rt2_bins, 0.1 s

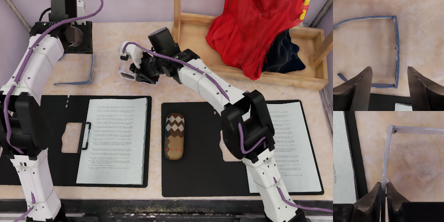R 474 102 86, 20 78 -60, 98 -20 7, 8. L 557 291 137, 62 10 -78, 3 -99 -11, 46. Camera 3 -17 841, 41 3 -91, 1 -100 -3

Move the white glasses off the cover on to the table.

0 131 131 121 128 127 128 255 128 128 128 128 128 128 120
